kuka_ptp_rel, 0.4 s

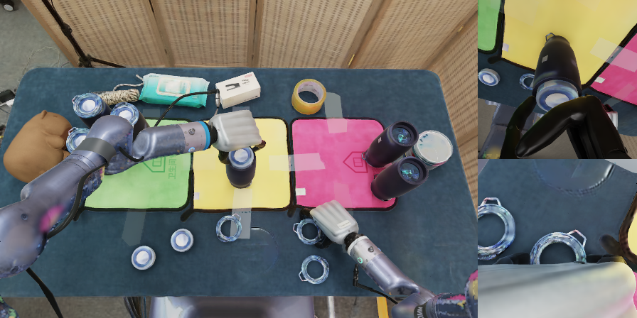R joints 47 -84 -19 -81 -68 60 2, 346 -212 11, -23 41 -88, 88 47 -1, 68, tips -10 88 128, -20 143 143, -27 81 91, -40 84 74, -56 80 64. L joints -92 -81 8 -48 122 38 -55, 496 -16 188, -34 -16 -93, 44 -90 0, 59, tips 19 87 127, 35 135 144, 34 79 85, 49 83 74, 61 81 59. Camera 229 -18 865, 35 1 -94, 3 -100 0

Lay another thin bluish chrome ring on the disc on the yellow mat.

R: PTP_REL {A1 0.28, A2 1.06, A3 0.10, A4 -1.45, A5 0.12, A6 0.03, A7 -0.40}
R: GRIP(55.1)
L: PTP_REL {A1 -0.48, A2 1.08, A3 0.10, A4 -1.10, A5 0.00, A6 -0.15, A7 -0.31}
L: GRIP(77.7)
L: SET_thumb({thumb_x 1.0, thumb_y -3.8, thumb_z 3.6})
L: SET_index({index_x -0.8, index_y 5.1, index_z 0.3})
